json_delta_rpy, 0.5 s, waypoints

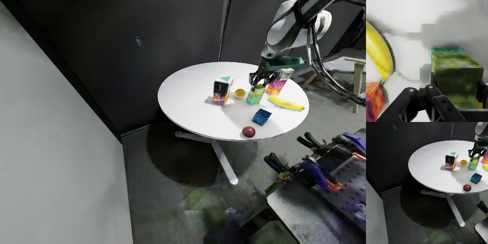R 576 -94 89, -2 0 -100, 43 91 -1, 49. Camera 222 510 455, 65 -25 -71, -43 -90 -8

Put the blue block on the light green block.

{"arm": {"position": {"x": 2.7, "y": -0.3, "z": -1.8}, "rotation": {"roll": -0.1, "pitch": -0.9, "yaw": -0.1}, "grip": 0.86}}
